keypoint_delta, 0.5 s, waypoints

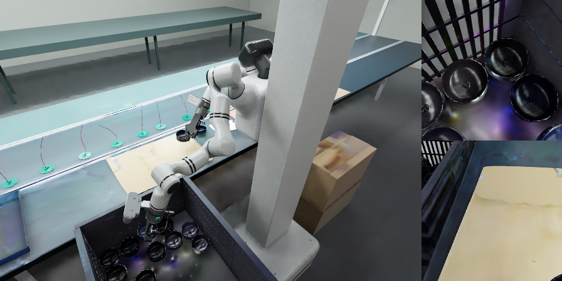R -116 707 948, -46 77 -45, -70 0 72, 5. L -241 824 479, -34 94 -4, -10 0 99, 3. Camera 790, 0 60 80, 100 0 0

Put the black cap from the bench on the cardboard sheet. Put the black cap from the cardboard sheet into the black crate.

R492500494501501501506501494 L499508500502500496501500505
